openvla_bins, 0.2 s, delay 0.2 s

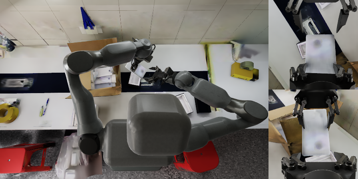R 88 -114 1080, -64 -18 75, 51 -83 23, 88. L 10 -160 1081, -9 21 97, -51 83 -23, 72. Camera 1291, 0 -33 -94

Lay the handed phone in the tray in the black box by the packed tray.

121 124 128 128 128 128 255 128 128 128 128 128 128 171
